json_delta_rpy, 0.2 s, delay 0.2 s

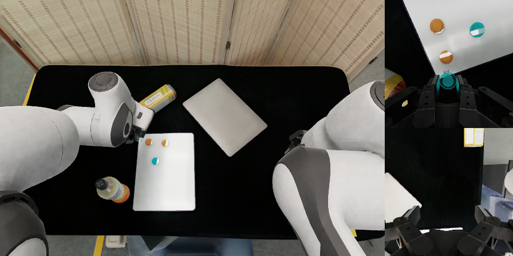R 325 -247 297, -1 1 -100, -100 1 1, 85. L 504 208 84, 1 0 -100, -95 31 -1, 26. Camera 183 -19 852, 41 3 -91, 3 -100 -2

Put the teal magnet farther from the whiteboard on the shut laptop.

{"left": {"position": {"x": 11.9, "y": -26.8, "z": -1.9}, "rotation": {"roll": 0.2, "pitch": 0.0, "yaw": 0.2}, "grip": 0.00}}
